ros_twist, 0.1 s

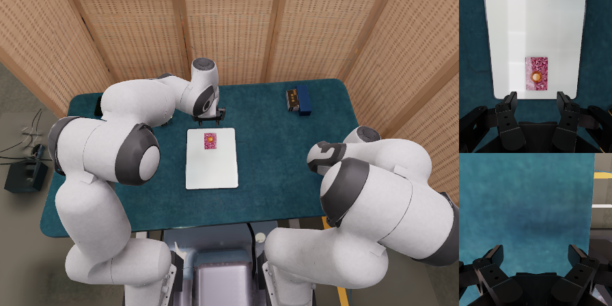R 318 -439 108, 0 -1 -100, -100 -3 0, 85. L 549 38 152, 0 0 -100, -3 100 0, 55. Camera -81 -13 1104, 46 -3 -89, -2 -100 2

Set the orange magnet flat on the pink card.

finished: true
